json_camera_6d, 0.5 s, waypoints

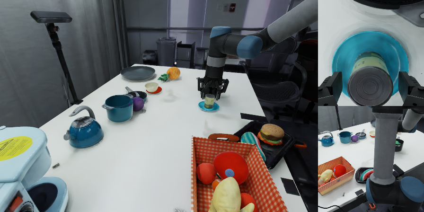R 245 -45 803, 1 86 51, 98 8 -16, 58. Camera 425, 0 -86 -50
{"arm": {"position": [0.245, -0.045, 0.803], "rotation": [0.176, -0.499, 0.849, 0.984, 0.083, -0.156], "gripper": 0.058}}

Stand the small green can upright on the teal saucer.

{"arm": {"position": [0.258, -0.118, 0.734], "rotation": [0.264, -0.489, 0.832, 0.964, 0.129, -0.231], "gripper": 0.067}}
